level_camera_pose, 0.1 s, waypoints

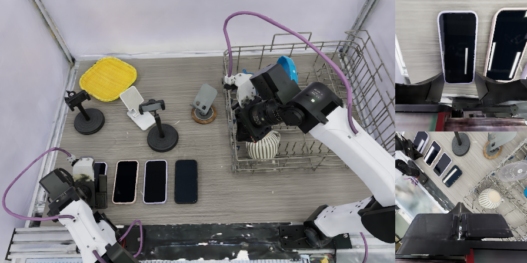R 89 672 371, -54 79 28, 67 21 71, 0. L -371 924 287, -8 85 53, 100 7 4, 75. Camera 945, -3 87 50, 100 3 0
R522668343446579528567521571000 L407731322492585553600507504075

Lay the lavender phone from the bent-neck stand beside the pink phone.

R523667341447579529567519572000 L408731324500586551600500501035
